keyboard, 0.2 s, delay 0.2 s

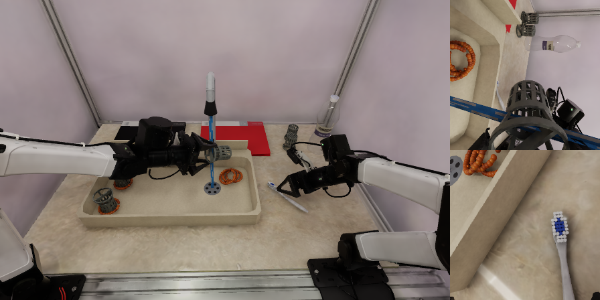R 221 550 454, -61 72 33, 74 36 58, 86. L -36 442 483, 81 35 47, 30 -94 19, 58. Camera 638, 2 66 75, 100 -2 0

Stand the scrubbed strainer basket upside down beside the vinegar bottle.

R> a12 r14 w5 k5 e1 j6 L> d7 r3 w2 i2 e1 l4 x41
